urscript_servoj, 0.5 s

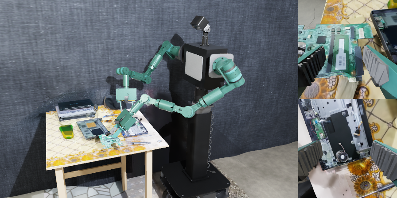R joints -48 91 86 -74 18 104 -47, 510 -109 103, 9 30 -95, 95 -30 -1, 73. L joints 36 97 -57 -48 11 67 -50, 683 195 89, 71 3 -70, 1 -100 -3, 58. Camera 991 1676 867, -32 -88 -34, -94 34 0
servoj([-0.8441, 1.5888, 1.5000, -1.2975, 0.3086, 1.8170, -0.8237]) # right
rq_move(22) # right
servoj([0.6282, 1.6969, -0.9876, -0.8429, 0.2002, 1.1772, -0.8760]) # left
rq_move(71) # left

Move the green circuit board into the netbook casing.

rq_move(21) # right
servoj([0.6766, 1.6678, -0.9836, -0.9517, 0.1497, 1.1759, -0.7762]) # left
rq_move(126) # left
